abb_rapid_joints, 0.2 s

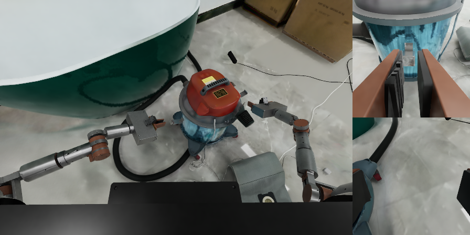R joints -93 81 125 -70 68 44 -69, 711 -468 234, 78 27 -56, 24 -96 -12, 72. L joints -87 -75 141 -103 -4 23 -4, 526 61 341, 41 -81 -43, -89 -46 0, 10. Torso joints 103. Base. Camera 155 1 1029, 50 -1 -86, -1 -100 1
T_ROB_R: MoveAbsJ [-92.7,81.5,124.9,-69.9,68.2,43.6,-69.4], vmax, fine, tool0;
T_ROB_R: g_MoveTo 71.7;
T_ROB_L: MoveAbsJ [-86.8,-74.9,141.1,-102.8,-4.3,22.6,-3.9], vmax, fine, tool0;
T_ROB_L: g_MoveTo 10.0;
Set_torso [103.5];
Set_base [0.0,0.0,0.0];

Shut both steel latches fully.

T_ROB_R: g_MoveTo 72.0;
T_ROB_L: MoveAbsJ [-86.3,-74.8,141.0,-101.0,-4.5,20.5,-3.4], vmax, fine, tool0;
T_ROB_L: g_MoveTo 10.2;
